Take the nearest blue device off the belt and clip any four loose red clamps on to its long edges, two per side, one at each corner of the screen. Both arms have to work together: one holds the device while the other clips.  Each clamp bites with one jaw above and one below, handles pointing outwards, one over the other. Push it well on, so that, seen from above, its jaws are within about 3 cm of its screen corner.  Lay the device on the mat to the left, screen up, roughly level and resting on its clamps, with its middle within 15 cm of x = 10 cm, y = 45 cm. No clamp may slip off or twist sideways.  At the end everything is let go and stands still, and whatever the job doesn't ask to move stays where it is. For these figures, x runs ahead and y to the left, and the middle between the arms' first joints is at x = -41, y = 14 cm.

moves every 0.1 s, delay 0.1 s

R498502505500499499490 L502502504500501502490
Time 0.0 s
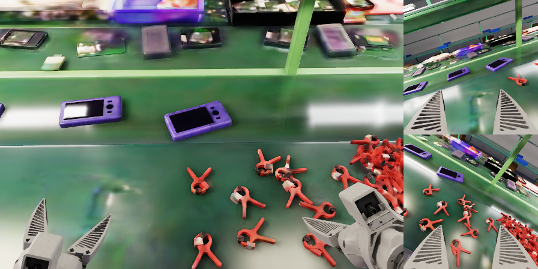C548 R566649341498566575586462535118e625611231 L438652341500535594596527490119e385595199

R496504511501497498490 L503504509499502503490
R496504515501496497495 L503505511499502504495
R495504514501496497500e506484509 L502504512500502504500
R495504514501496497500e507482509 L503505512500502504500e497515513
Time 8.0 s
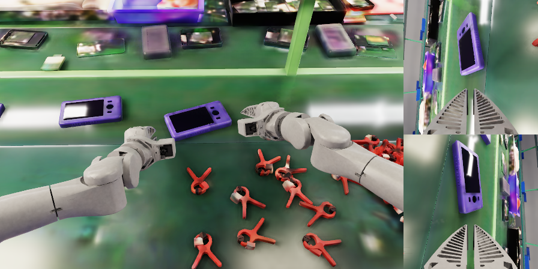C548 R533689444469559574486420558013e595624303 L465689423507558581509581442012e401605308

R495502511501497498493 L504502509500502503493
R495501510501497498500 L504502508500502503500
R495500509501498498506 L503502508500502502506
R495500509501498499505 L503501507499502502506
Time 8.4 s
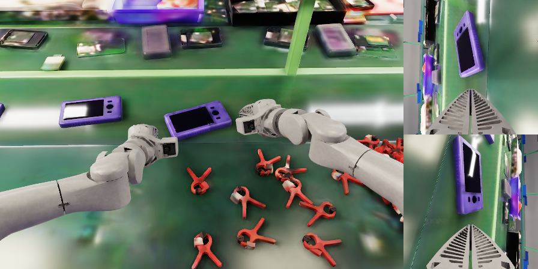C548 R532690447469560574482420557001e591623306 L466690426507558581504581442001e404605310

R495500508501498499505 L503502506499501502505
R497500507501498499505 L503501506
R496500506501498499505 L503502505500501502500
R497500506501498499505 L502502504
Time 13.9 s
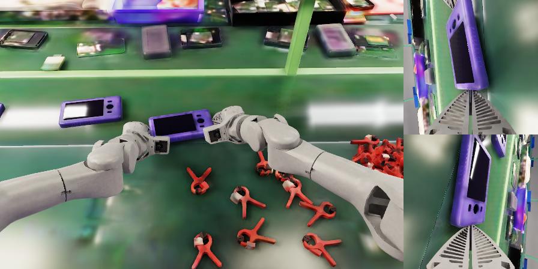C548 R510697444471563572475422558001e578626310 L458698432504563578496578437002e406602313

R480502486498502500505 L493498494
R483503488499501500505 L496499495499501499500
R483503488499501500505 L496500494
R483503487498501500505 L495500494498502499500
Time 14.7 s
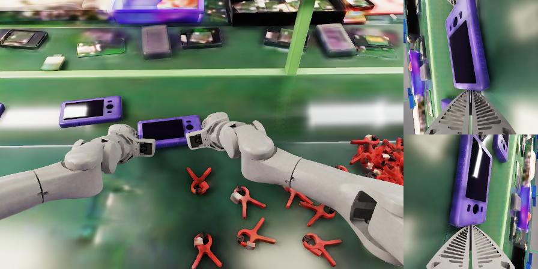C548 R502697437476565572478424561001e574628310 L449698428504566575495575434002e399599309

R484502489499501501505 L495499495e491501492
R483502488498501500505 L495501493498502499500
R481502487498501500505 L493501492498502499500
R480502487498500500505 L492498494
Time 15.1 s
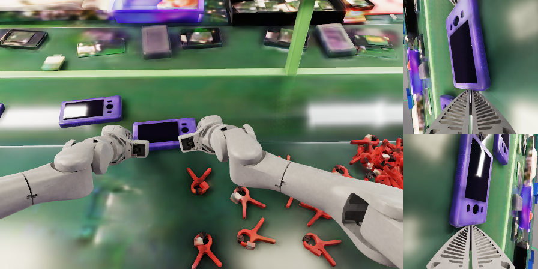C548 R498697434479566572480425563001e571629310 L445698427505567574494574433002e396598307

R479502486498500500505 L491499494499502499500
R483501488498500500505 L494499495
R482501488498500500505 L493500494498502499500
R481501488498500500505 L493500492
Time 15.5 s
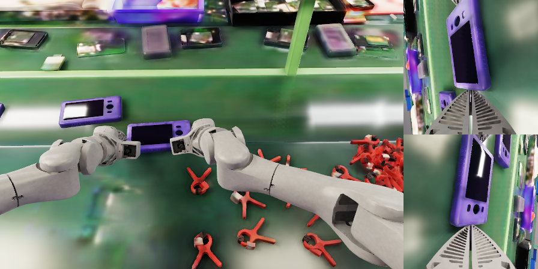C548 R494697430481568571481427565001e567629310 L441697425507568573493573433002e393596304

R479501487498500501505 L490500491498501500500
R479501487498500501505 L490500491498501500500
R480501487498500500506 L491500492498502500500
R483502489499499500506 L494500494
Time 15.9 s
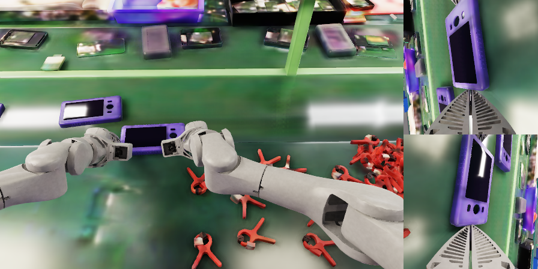C548 R489697427482569570482428567001e564629311 L436697422507569572492572431002e390594301

R484502488498499500505 L495499492499501499500
R484502486497499500505 L495499489498501499500
R482502484497498500505 L493500487
R482501484497498500505 L492500488498500500500
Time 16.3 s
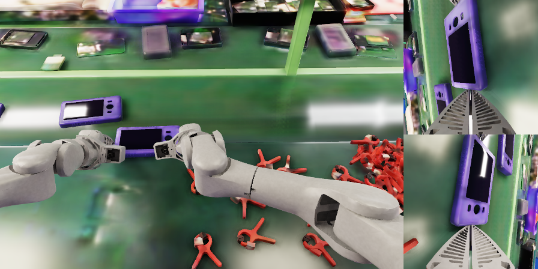C548 R486697424483571569482429568001e561629311 L432697419508571570491571430002e387592298

R483501484497499500505 L493500487497501500500
R485501487498499500505 L495500490
R487501486498499500505 L497499489498500499500e494500491
R489501484497499500505 L499500486498500499500
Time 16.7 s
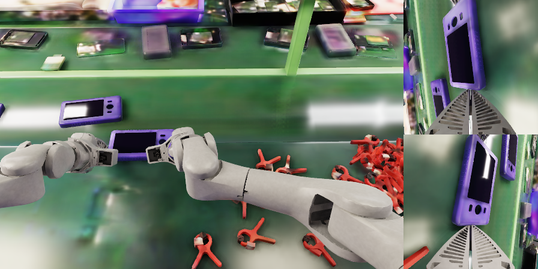C548 R482698419484573567481431570001e559629311 L428697415508573568491568427001e384590295

R488500482497499500505 L498502483497501500500
R488500482497499500505 L498502483497501500500
R488500482497498500505 L498501483497500500505
R490500486497498500505 L499501487497500500505
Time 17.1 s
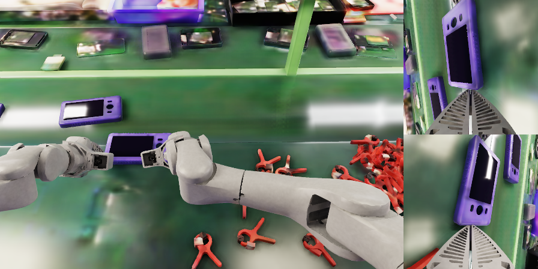C548 R480698413484575564480434572001e559628312 L426697409507575566491566425001e382589291

R492501486497499500505 L501501486497501500505
R493501484497499500505 L502501484497501499500
R493501481497499500505 L502501482497501499500
R494501481496499500505 L503501482496500499500
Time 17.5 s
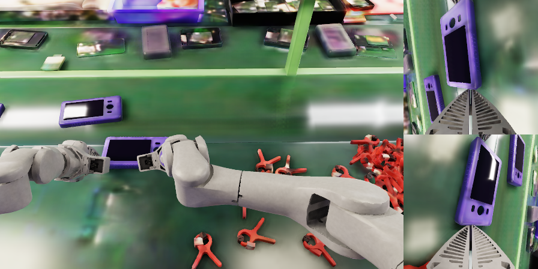C548 R478698408485577562480437575001e559627312 L425697404507577563490563423002e381588289

R494500481496499500505 L503501482496500500500
R494501485e498503497 L504501486
R494501485498499500500e498505496 L503501486498501500500
R494503483497499500500 L503502484497501499500
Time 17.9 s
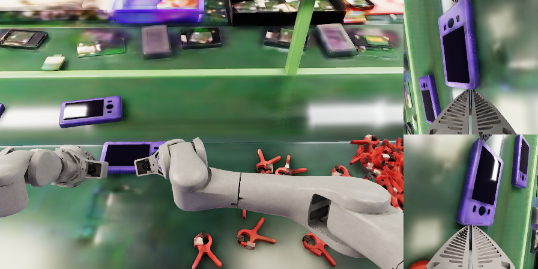C548 R478697403485579559479439576002e559627312 L425697399506580560490561421002e379586287

R494503481496499500500 L502503482496500499500
R494504483497499500500 L503503484497500500500
R495504485497499500500 L503503486497501500500
R500505489 L499504490
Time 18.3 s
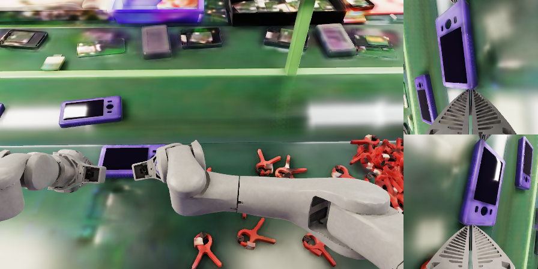C548 R477698399486581557479441578003e560628312 L424697394506581558490558419003e378585285

R504505492 L495504494
R509501496e508505496 L491500496
R512496498e510504496 L488495497
R509486496493504503528 L491484498494497500525
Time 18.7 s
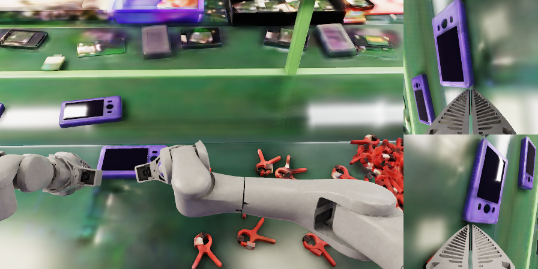C548 R480697397485582555478443579003e562627313 L421697392507582556489557418003e378584284

R506476495486507506528 L496473499488495500525
R507467498484508507529 L514467509486494500538e513499527
R510469497484508507516 L529469513485495500526e523503542
R514471494484508506524 L540478509483495500537
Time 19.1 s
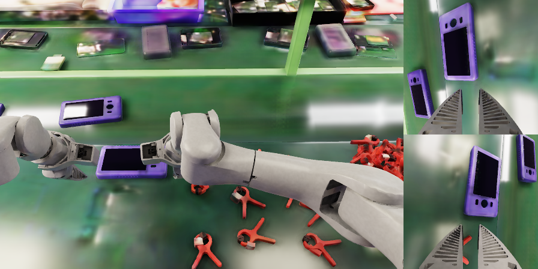C548 R483688393482591537491461592040e563620317 L424687392503592538495538408049e383581292

R517472492484508506518e511468517 L541475512484495500525
R520472490484509507525e517466516 L543470516485495500536
R526468494486510506517 L542471516485495501525e560468553
R530469489485509506525 L543470516484495501537e575449549
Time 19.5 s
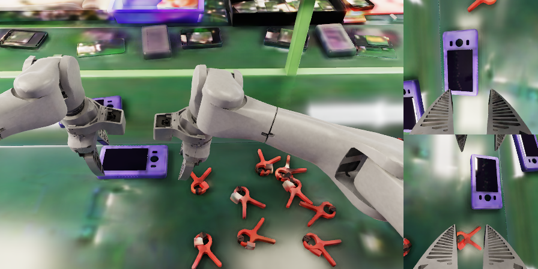C548 R490678387477596516504485599070e567610322 L439681394500599513502513401094e401576311

R531471485484509507518 L542462521486495500526
R521483493491506504510e518482503 L528466522495498500514
R509493501498502501500e509488502 L514477518
R503497505 L505495503
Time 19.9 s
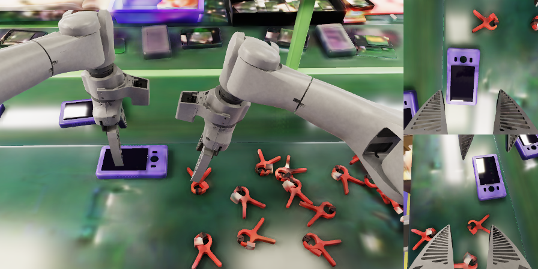C548 R498671382473596504512500599086e573604324 L449671400499600501507501400118e422563323

R500498503 L502500499
L502500499
L502500499
hold
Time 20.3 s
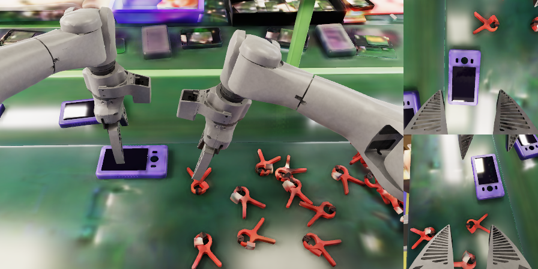C548 R498671383473596504512499599086e574603324 L449671399500600501507501400118e423562324

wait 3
R505502501501499499500e504500499
R519508502502496498500e516499496
R538515502504492496500e531496491
R554520498504488494500e545493485
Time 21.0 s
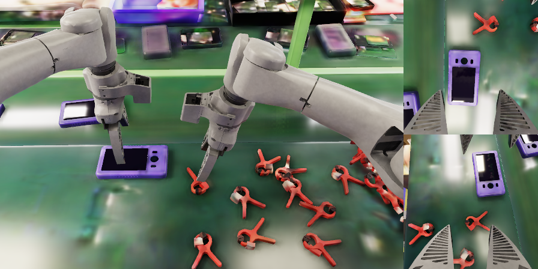C548 R503673383475597505507497600086e578603322 L449671399500600501506501400118e423562324

R563524489503485494500e553491479
R565526478501484497500e558489470
R561526465499485500500e559489463
R552523455498487503500e554489458
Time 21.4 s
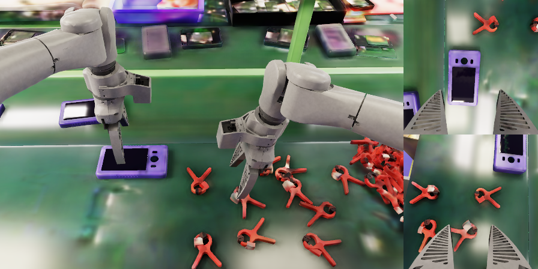C548 R529686373479598501483496598086e600599312 L449671399500600501506501400118e423562324

R539518449497489505500e547490456
R527512450496491507500e537492459
R515506459497494507500e526494466
R508502474498497505500e516496478
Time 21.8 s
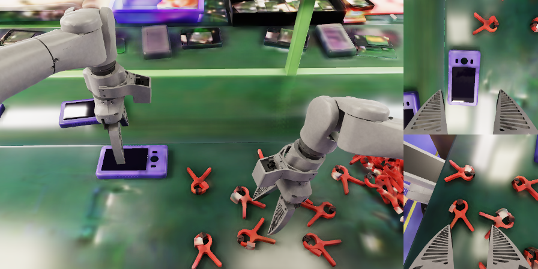C548 R540693353472596492470499595086e615596298 L449671399500600501506501400118e423562324

R503499490e507498490
hold
hold
hold
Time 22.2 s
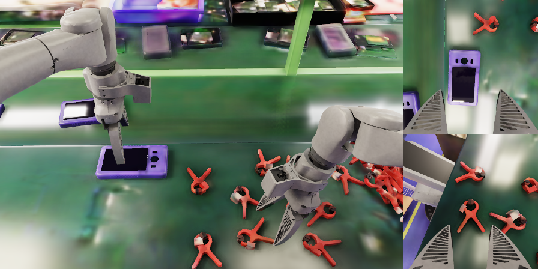C548 R541693351470595491469499595086e618596294 L449671399500600501507501400118e423563324

hold
L500514505500501500500
L500528510500502500500
L501530510
L502531510500503500500
L502534512501504500500e530518507
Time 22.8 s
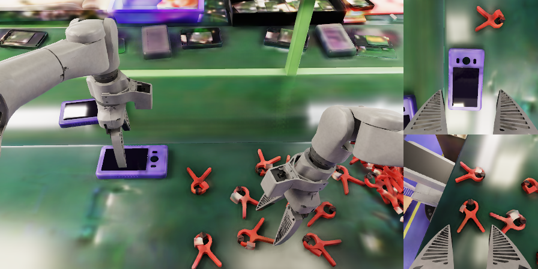C548 R541693351470595491469499595086e618596294 L449680402500600500505500400118e428568326

L502530509500504500500e529516506
L503520508
L503522502
L501523499
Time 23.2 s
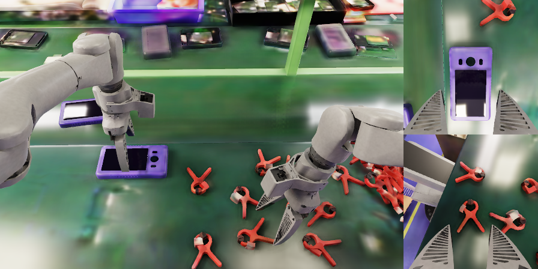C548 R541693351470595491469499595086e618596294 L449691405500600500502500400118e437574328

L501520501
L501517501
L501517500
L501514500
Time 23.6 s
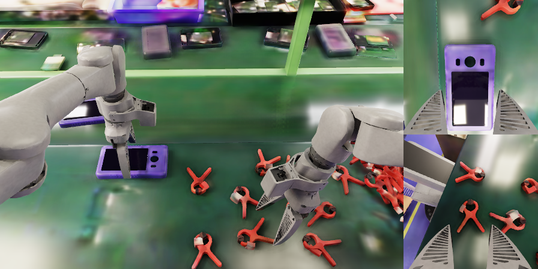C548 R541693351470595491469499595086e618596294 L449698405500600500502500400118e441579328

L501512501
L501507501
L501505500
L501503501501501500460
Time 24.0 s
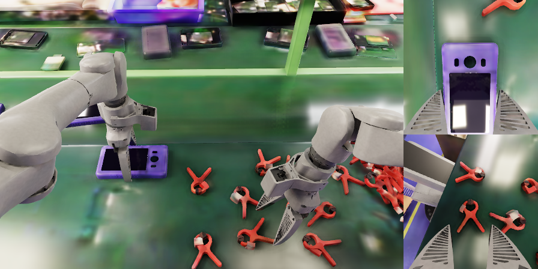C548 R541693351470595491469499595086e618596294 L449700405500600500502500400118e443581328

L500502501501500500460e504498500
L500502499500500500460e506498500
L500500500500500500460
L500500500500500500460
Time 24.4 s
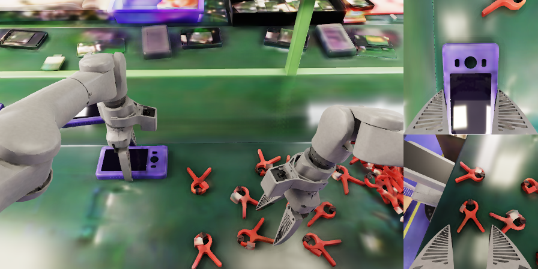C548 R541693351470595491469499595086e618596294 L449700405500600500502500400110e443580328

hold
hold
L500486500502499497490
L501472500504498494490
L498464502507497490490
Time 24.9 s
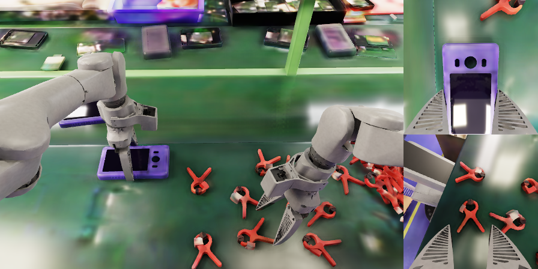C548 R541693351470595491469499595086e618596294 L450696404504600502503502400110e435576327

L500466503508496488490
L501469502509495485490
L504472502510495484490
L503474501511495483490
